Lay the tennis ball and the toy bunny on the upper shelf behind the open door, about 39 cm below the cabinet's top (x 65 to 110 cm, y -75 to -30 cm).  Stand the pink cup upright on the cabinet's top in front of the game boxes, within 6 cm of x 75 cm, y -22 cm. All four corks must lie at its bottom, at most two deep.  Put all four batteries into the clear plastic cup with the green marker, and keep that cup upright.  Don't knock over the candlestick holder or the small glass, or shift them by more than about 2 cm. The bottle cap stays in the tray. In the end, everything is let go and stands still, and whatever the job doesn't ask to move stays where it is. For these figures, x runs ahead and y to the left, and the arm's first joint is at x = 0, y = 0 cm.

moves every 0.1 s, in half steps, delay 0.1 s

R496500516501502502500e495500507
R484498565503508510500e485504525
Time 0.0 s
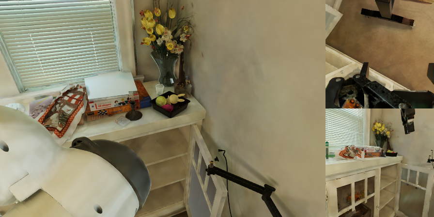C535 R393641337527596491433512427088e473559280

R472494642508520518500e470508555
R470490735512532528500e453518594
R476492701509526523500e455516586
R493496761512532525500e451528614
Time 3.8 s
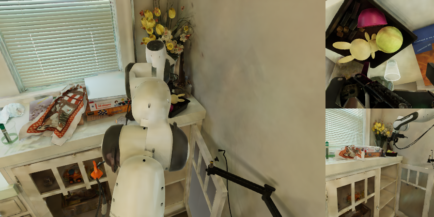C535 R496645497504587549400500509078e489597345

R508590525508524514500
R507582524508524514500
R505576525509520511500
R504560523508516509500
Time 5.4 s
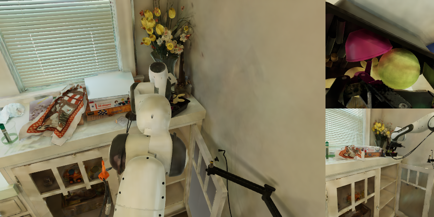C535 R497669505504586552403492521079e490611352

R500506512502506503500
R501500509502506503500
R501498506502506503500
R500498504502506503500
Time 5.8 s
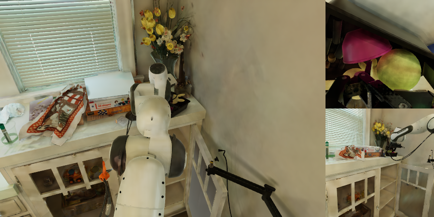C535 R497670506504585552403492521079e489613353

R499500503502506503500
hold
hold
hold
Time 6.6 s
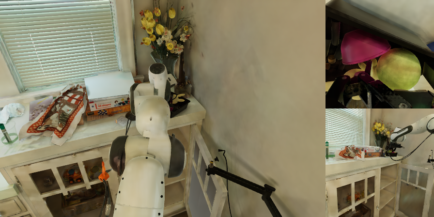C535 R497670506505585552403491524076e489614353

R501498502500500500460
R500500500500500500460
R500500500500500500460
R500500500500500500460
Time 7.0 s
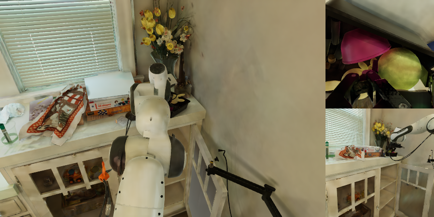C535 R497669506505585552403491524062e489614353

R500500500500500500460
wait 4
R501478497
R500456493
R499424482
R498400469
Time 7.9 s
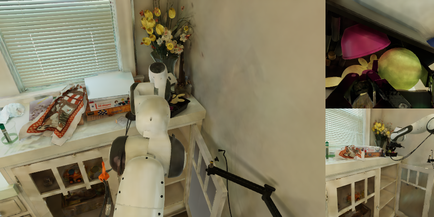C535 R498666507505584554403490524062e489612352

R499394438
R498398413494498501490
R499434415491498501490
R499468427491498501490
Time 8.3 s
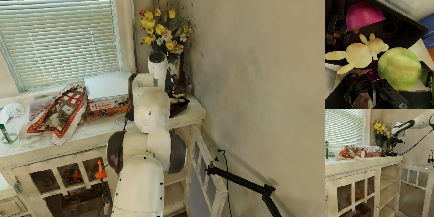C535 R498650504505583556403490524062e489604349

R497494444491498501490
R495510456493498500490
R497512467494498501490
R497506471
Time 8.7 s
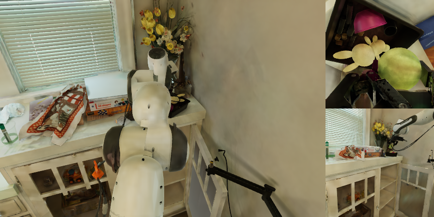C535 R498649500505584554403490524062e489597345

R498504476
R494510478
R493518483
R494524490
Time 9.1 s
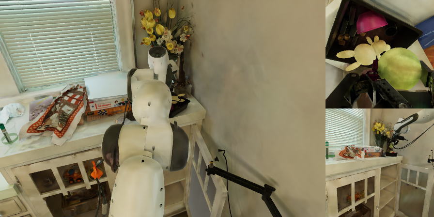C535 R498647497505585553403490524062e489594343

R496520498
R499512503
R501502506
R502496508
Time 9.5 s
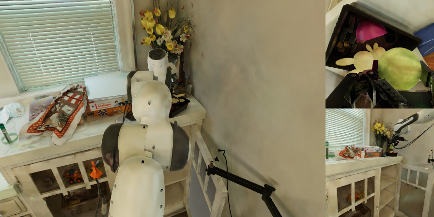C535 R497650496504585552403490524062e490593342

R502496508
R502496508
R501496506
R500496507
R500498507
R500500504
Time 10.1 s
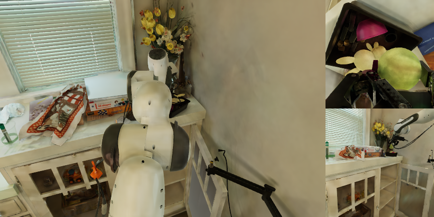C535 R497649496504585553403490523062e490593342

R500504504
R499506503
R499506503
hold
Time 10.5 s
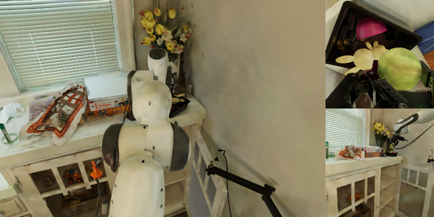C535 R497649496504585553403490523062e490594343

hold
hold
hold
hold
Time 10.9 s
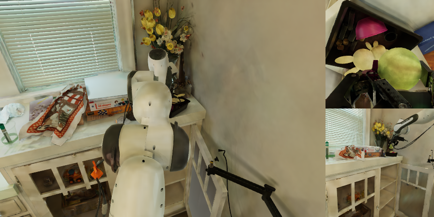C535 R497649497504585553403490523062e490594343

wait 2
R495504471496496498490
R487506445495492496490
R481510416493488495490
R477508393492486493490
R479504380492484493490
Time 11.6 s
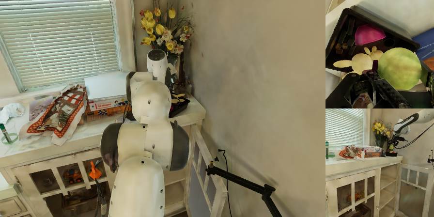C535 R495651492503586550402493518062e489590339

R479508373493484495490
R479514369493484495490
R480520366494484494490
R486518392497490495490
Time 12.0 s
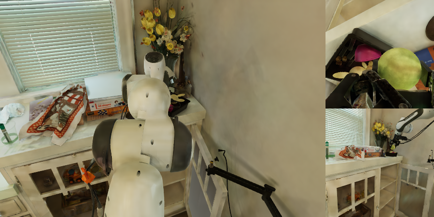C535 R491653478501589546401496510062e489581331

R484528398497490495490
R484540401498490497490
R480552398498488497490
R488542417500492496490
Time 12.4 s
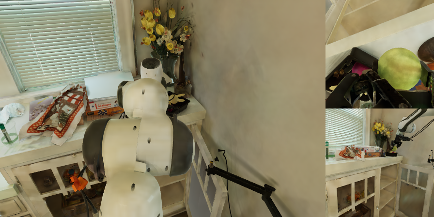C535 R488658468500590543400498504062e488575324

R489550425501492497490
R488560433501492497490
R487574434501492497490
R492558447503494498490
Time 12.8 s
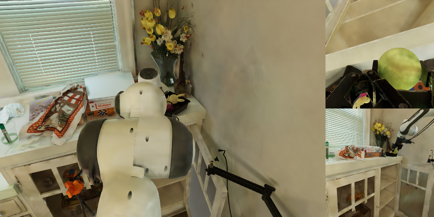C535 R485667461499591542400499499062e487573321

R493562456503496498490
R491568466506496499490
R490582471506496499490
R493566476
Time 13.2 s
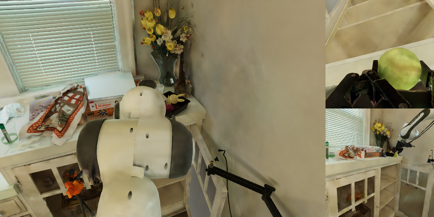C535 R483676457498591542400499497062e488573322

R493574483
R490578487505496497490
R488588488505496497490
R491570489
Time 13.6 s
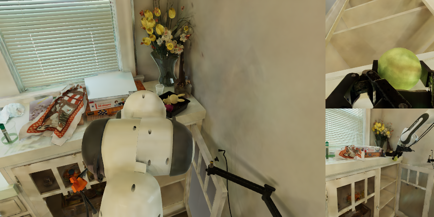C535 R481688455497591542400499495062e488576326

R494574490
R494576490506500499490
R492586491506500499490
R494568490506502499490
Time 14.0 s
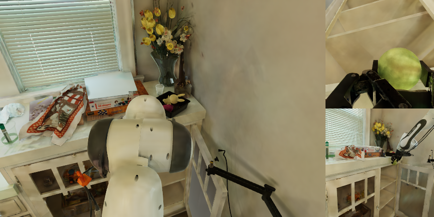C535 R480699455496591542400499492062e488581331

R492572491506502499490
R490574492506502499490
R488584491507500500490
R490564492507502500490
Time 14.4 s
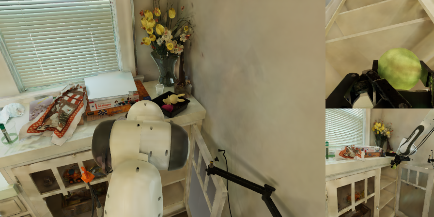C535 R478711454496590543400500491062e487586337

R491570496507500500490
R490572499506500499490
R486582504507500500490
R490564506507502500490
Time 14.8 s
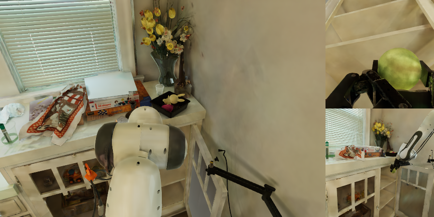C535 R476722453495590543401500489062e487592342

R486568513507500500490
R485572518510500501490
R481580523510498501490
R485562518510500501490
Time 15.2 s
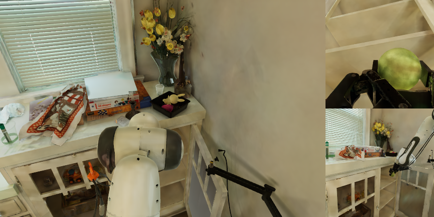C535 R474733455494589544401500488062e485600347

R483564526512498500490
R480564537514498501490
R475572545514496501490
R480556537513498502490
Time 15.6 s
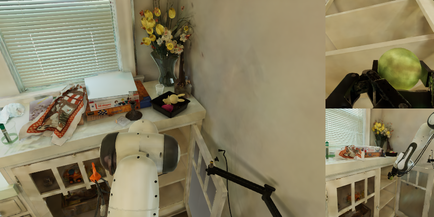C535 R471744458493588547401499486062e484610352

R477554548514498501490
R474552559517496502490
R469554569520494502490
R475540556517496502490
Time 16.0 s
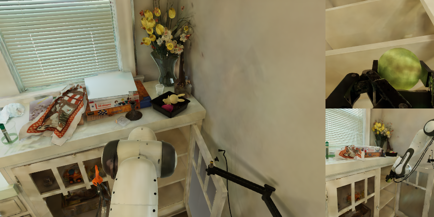C535 R467752464492586550401499485062e483621355

R472540563520494502490
R468536572520494502490
R464536581523492503490
R461538588523492503490
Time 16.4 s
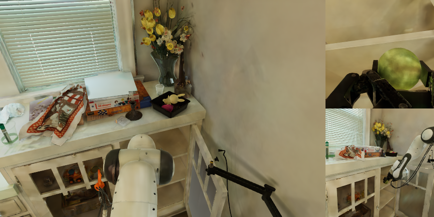C535 R464758472490583555402499483062e482634357

R462540585523492503490
R467536575520492502490
R475538564517494502490
R482534552513496502490
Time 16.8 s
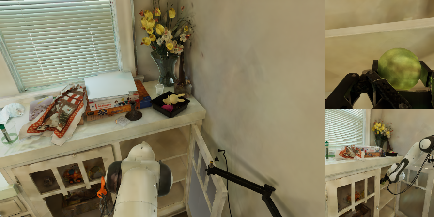C535 R458764482487578561402499479062e481649357

R487530545510496501490
R490524538510496501490
R493516532509498499490
R495514524507498500490
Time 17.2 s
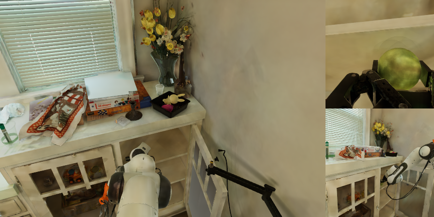C535 R457768487486576563402499479062e480661355

R494516517506498499490
R490516515
R489516513
R488514512
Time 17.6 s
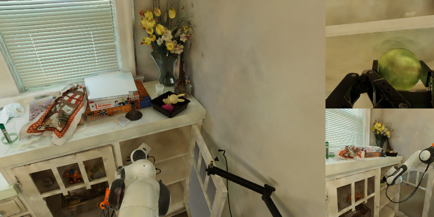C535 R457771488486576564402499479062e480668353

R489508509
R488502507
R488504503
R488504500
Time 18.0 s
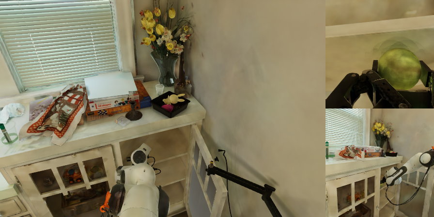C535 R457771490486575565402499479062e479672351

R488504500
R487504498
R489504497
R489504497
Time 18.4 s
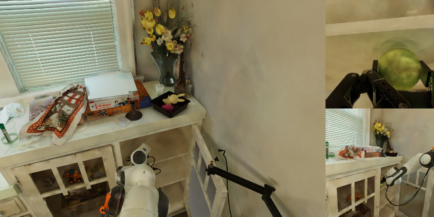C535 R457771490486574565402500478062e479673351

R491504496
R491504496
R493504495
R494504497
